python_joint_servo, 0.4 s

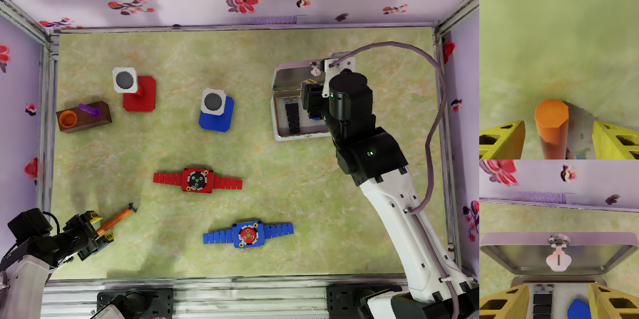R joints 18 111 99 -30 10 9, 531 -162 217, 75 6 -66, 9 -100 1, 40. L joints 38 89 40 -42 18 -86, 206 397 13, 17 -25 -95, 82 57 0, 46. Camera 307 20 862, 9 0 -100, -2 -100 0
right.servo_j([0.315, 1.936, 1.730, -0.523, 0.173, 0.163])
right.gripper.move(0.040)
left.servo_j([0.666, 1.553, 0.704, -0.742, 0.320, -1.509])
left.gripper.move(0.046)

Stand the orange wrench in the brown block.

right.servo_j([0.314, 1.945, 1.736, -0.527, 0.173, 0.162])
left.servo_j([0.667, 1.553, 0.701, -0.742, 0.322, -1.505])
left.gripper.move(0.005)
